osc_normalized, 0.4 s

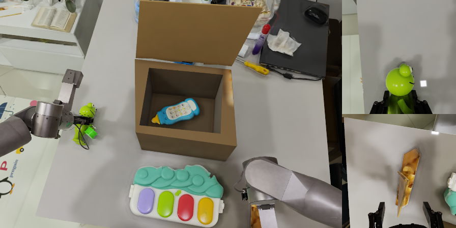R 293 -260 136, 5 -30 -95, -16 94 -31, 70. L 480 323 44, 39 -3 -92, -7 -100 0, 39. Camera 161 -24 927, 39 6 -92, 14 -99 0

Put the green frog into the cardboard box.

[0.000, 0.000, 0.000, 0.000, 0.000, 0.000, -0.99, 0.020, -0.106, 0.575, -0.003, -0.010, -0.312, 1.00]
